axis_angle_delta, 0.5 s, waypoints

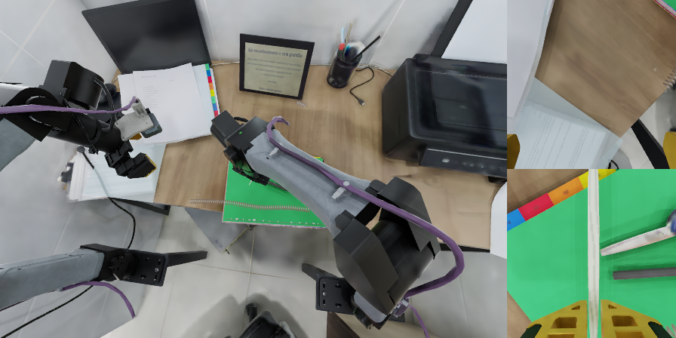R 290 -18 70, 15 -2 -99, -39 -92 -4, 4. L 281 259 174, 18 -21 -96, -77 -64 0, 92. Camera 96 -63 628, 34 9 -94, 12 -99 -5

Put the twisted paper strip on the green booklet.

right position: -1.3 3.6 -2.1; rotation: -0.59 0.03 -0.81 5.2; gripper: 0.0
left position: 0.0 0.0 0.0; rotation: -0.79 -0.40 0.46 0.1; gripper: 9.3
